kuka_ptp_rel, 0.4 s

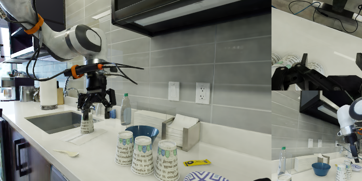R joints 2 -16 10 -135 -9 106 -3, 394 42 188, -19 -24 -95, -35 92 -17, 84. Camera 83 -418 341, 75 66 -9, 66 -75 1

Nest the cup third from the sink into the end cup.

PTP_REL {A1 -0.21, A2 0.74, A3 -4.76, A4 0.36, A5 -0.80, A6 5.27, A7 -19.13}
